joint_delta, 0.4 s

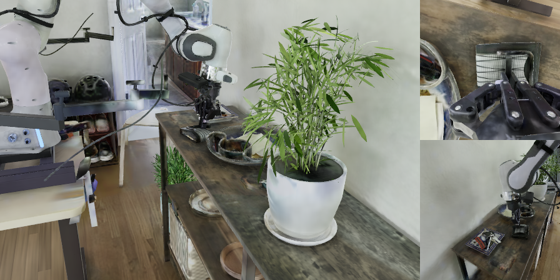R joints -15 30 9 -115 -10 133 -12, 548 -67 42, -20 -3 -98, -22 98 2, 9. Camera 120 -1325 553, 31 86 -39, 94 -34 1

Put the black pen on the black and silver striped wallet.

R509491490481475531511491
